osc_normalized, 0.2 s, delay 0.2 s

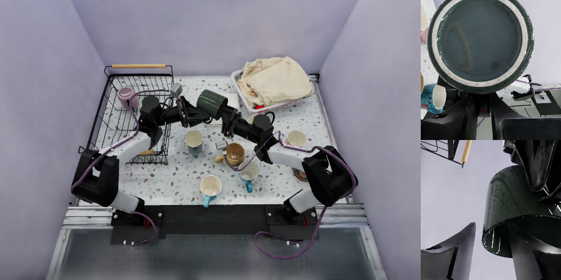R 349 -23 251, 50 87 0, -33 19 92, 45. L 298 26 274, 28 -96 -1, -8 -4 100, 13. Camera -183 2 957, 49 1 -87, -1 -100 -1

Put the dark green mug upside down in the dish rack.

[-0.001, -0.001, 0.002, -0.002, -0.002, 0.003, -0.43, 0.000, 0.003, -0.003, 0.000, 0.000, 0.000, 1.00]
